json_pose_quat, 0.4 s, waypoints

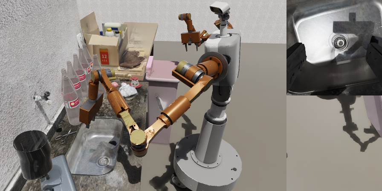R 376 -461 168, -23 4 -97, 97 1 -23, 84. L 540 699 159, 21 5 -98, 22 -97 0, 49. Base. Head 35 38. Camera -68 1264 862, 39 -73 -56, -88 -47 0
{"right": {"position": [0.376, -0.461, 0.168], "rotation": [0.097, -0.701, -0.703, 0.068], "gripper": 0.084}, "left": {"position": [0.540, 0.699, 0.159], "rotation": [0.014, -0.987, -0.112, -0.110], "gripper": 0.049}, "base": [0.000, 0.000, 0.000], "head": [0.618, 0.661]}

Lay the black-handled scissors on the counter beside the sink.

{"left": {"position": [0.634, 0.741, 0.117], "rotation": [-0.001, -0.984, 0.086, -0.157], "gripper": 0.042}, "head": [0.616, 0.662]}
